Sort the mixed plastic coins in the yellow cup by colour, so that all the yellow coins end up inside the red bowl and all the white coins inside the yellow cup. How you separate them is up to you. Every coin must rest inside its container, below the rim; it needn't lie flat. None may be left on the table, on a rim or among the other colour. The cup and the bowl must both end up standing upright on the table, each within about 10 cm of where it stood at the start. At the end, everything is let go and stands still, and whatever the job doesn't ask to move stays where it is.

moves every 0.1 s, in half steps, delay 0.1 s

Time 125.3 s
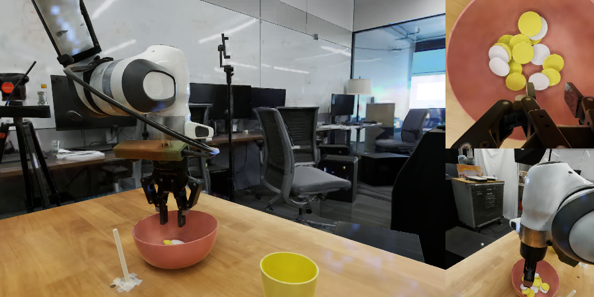C508 R474562396501600499402501522040e429417323

R488504474502402502500
R488504474502404502500
R490504477502410502500
R490504479504416501500
R491502483504430501500
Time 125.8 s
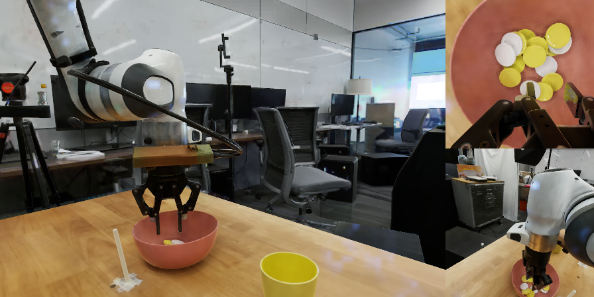C508 R473564392501600499406500466040e432417320

R491502485504442501500
R494500487502456500500
R494500491502468500500
R495498493502478500500
R495496495504486501500
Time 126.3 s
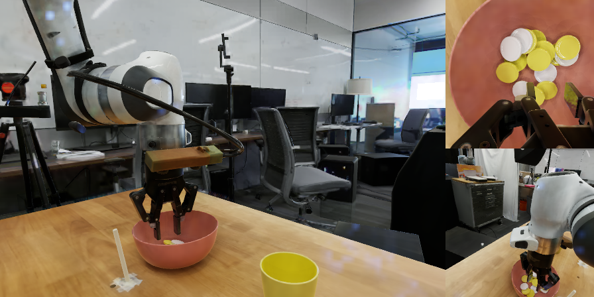C508 R472565391501600499417500444040e433417318

R495496497504490501500
R497496496504492501500
R497496496502492502500
R497496494
R497496496
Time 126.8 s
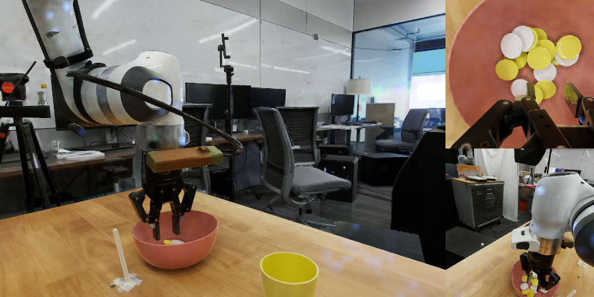C508 R472565391500600500419500441040e434417318

R497496496
R498496498
R500494498
R500494498
R502494498
R500496498
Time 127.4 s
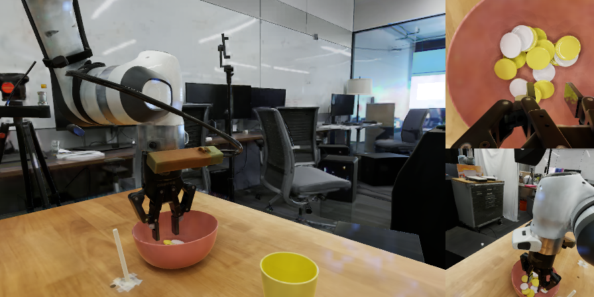C508 R471565391500600501420500440040e434416317

hold
hold
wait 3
R504500499500512498500
R508500499500524498500
R512498500499538496500
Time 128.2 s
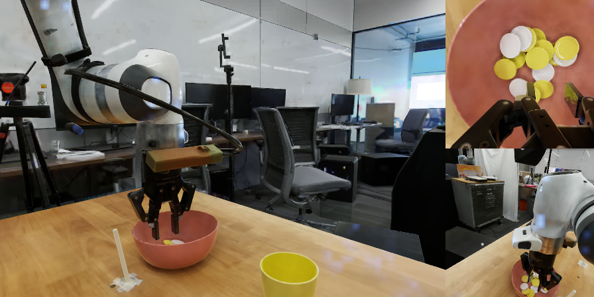C508 R472564390500600501417501445040e433416317

R516498499499548496500
R517498503499554494500
R515496506499556494500
R516496510499558496500
R516496512499558496500
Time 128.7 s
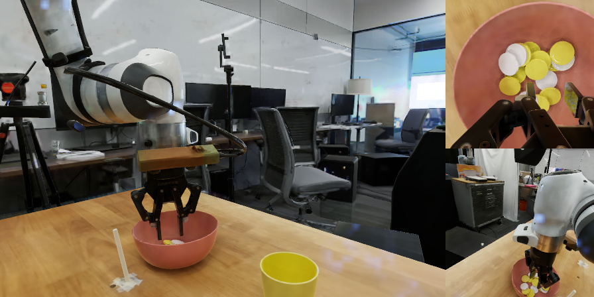C508 R475564389504600499404503472040e432416318

R518498511499560496500
R518498509499560496500
R516498510499560496500
R516500510497560496500
R516500510497558496500
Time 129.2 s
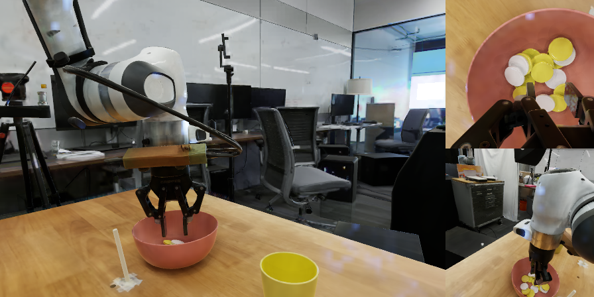C508 R478563389506600498400507507040e430416320

R515500508498558498500
R515502508496560499500
R515502506496560499500
R515504506496560499500
R515506508496560499500
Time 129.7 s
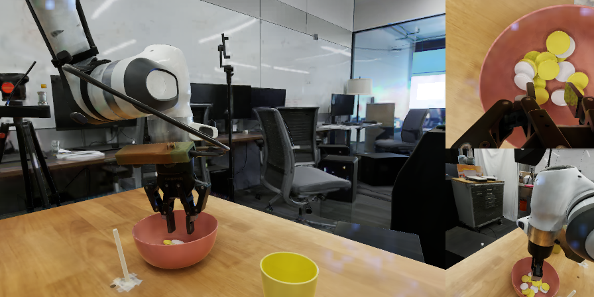C508 R481562389508600496409509540040e428416322

R515508508494560499500
R515508508494558499500
R516510510494558499500
R516512510496558499500
R516514510496560499500
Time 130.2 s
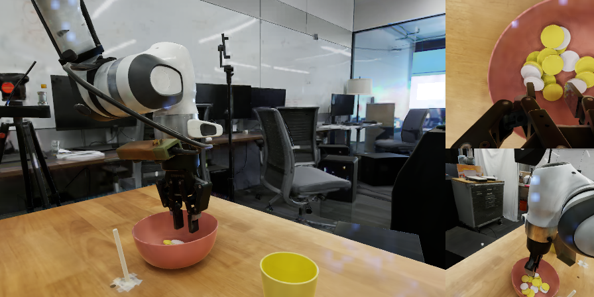C508 R484561388508599493426511566040e426416323

R513514508494560499500
R513516508494560499500
R512516508494558499500
R510518509494558499500
R510518509494558499500
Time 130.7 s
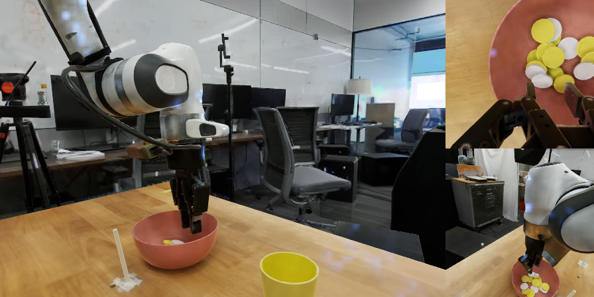C508 R486561388507599489453512587040e426418326

R507532507494544499500
R507540505496530501500
R505546503496518501500
R505546503496512501500
R507540507498510500500
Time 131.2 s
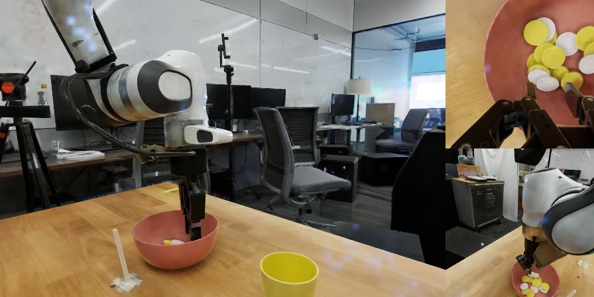C508 R487565386505599487469514594040e426420328

R508538511500508500500
R509536515500506500500
R508536513
R508536513
R509532515
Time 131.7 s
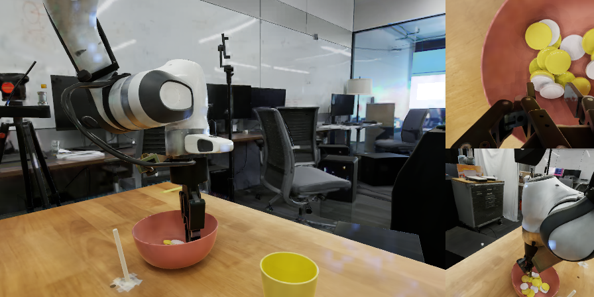C508 R487568385504599486470515594040e427422330

R509526515
R509520515
R509518515
R509516515
R508516511
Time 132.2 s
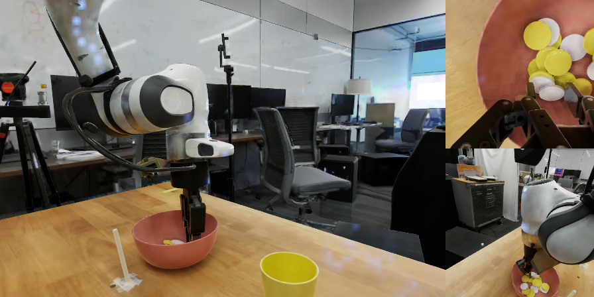C508 R487570386504599486471515595040e427423331

R505512507
R503508506
R498504502
R498504500
R498504498
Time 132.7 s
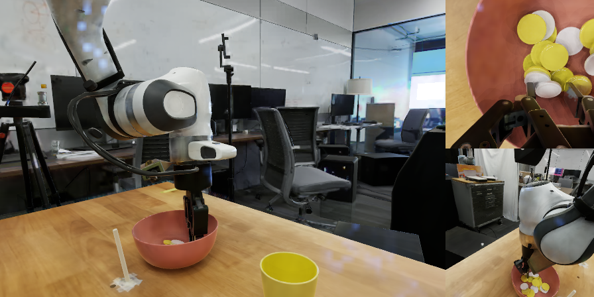C508 R488571387505599486472514595040e428425332

R496504499
R496504499
R496504499
R498504498
R496504499500500500460
R496504499500500500460
R497504496500500500462
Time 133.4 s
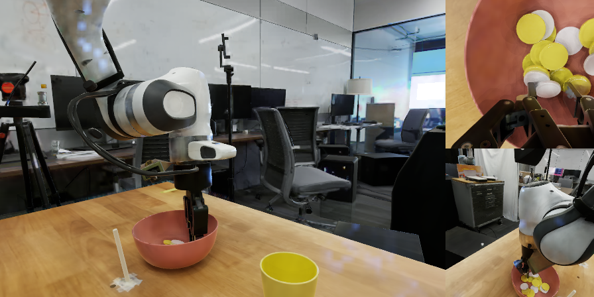C508 R488571388505599487472514595028e427425332

R499504492498500500472
R499504492498500500472
R499504492498500500472
R499504492
R499504492
R499504492
R499504492
R499504492
R499504492
R501478492
R501450492500500500490
R510414474509500505490
R517378459519500507490
R515368447522500511490
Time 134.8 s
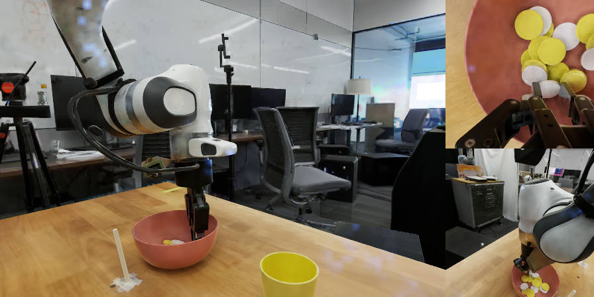C508 R490567388505599489473512596028e427422330

R512370439524498510490
R496404450517496507490
R480436467509494507490
R471462483505494505490
R470476493503494506490
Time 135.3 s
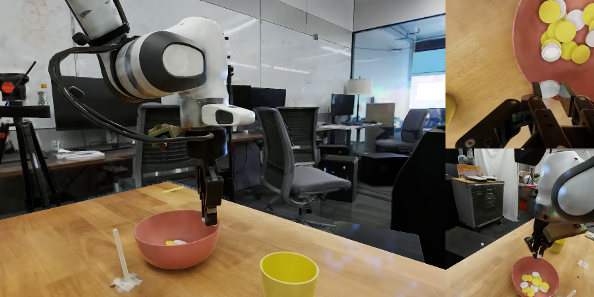C508 R494553381502600498474503597028e426413319

R477480494503494504490
R483478493503494504490
R488476492503496504490
R492478491
R497486492
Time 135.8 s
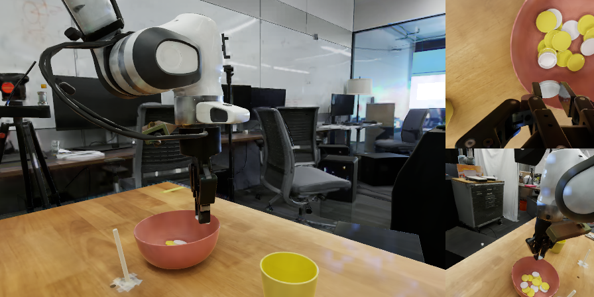C508 R492551381501600499472501596028e426412318

R495494495
hold
R498506502
R500506502
R503504504
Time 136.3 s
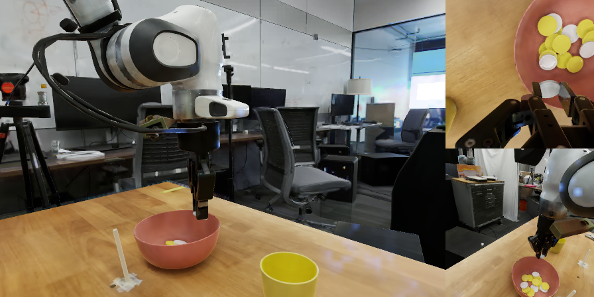C508 R491550380500600499472501596028e425411316

R505504503
R505504503
R505504503
R505504503
R505504503
R505504503
R505502503
R505502503
R505500503
hold
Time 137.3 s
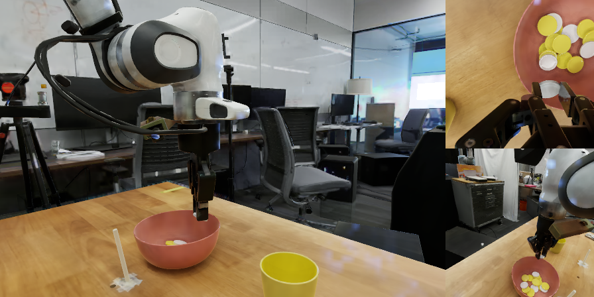C508 R492551380500600499472501596028e425411316

hold
hold
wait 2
R516496477500504500490
R532492458500506500490
R564486422500512500490
